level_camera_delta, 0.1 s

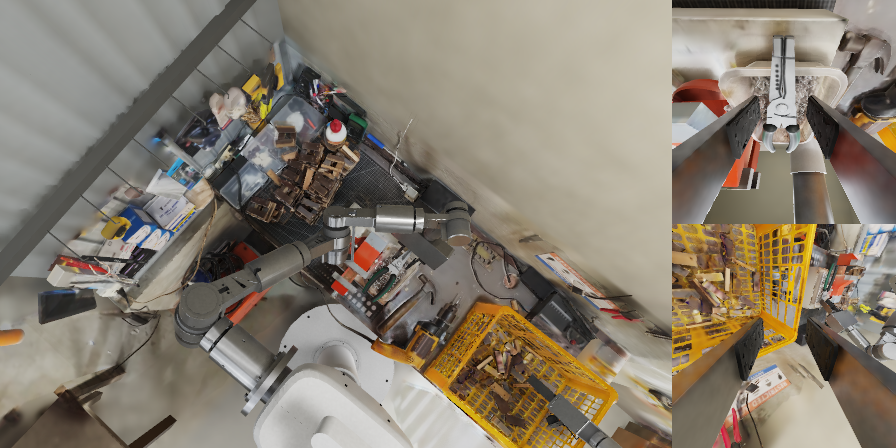R 517 1192 -232, -38 77 52, -65 -62 44, 40. L 210 1403 102, -32 88 -35, 75 1 -66, 45. Camera 1533, 0 99 15, 100 0 0

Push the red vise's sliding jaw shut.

R501502499500500500501 L500499500501500500499
